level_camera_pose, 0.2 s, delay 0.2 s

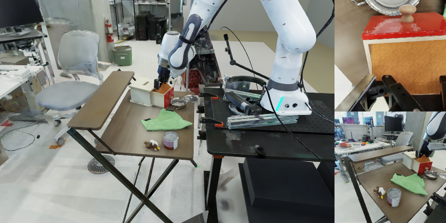R -44 585 1177, -20 97 12, -49 1 -87, 55. Camera 675, 0 53 85, 100 0 0
R489646544480597512451501413055

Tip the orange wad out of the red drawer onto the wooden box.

R490646544506600496452500412017
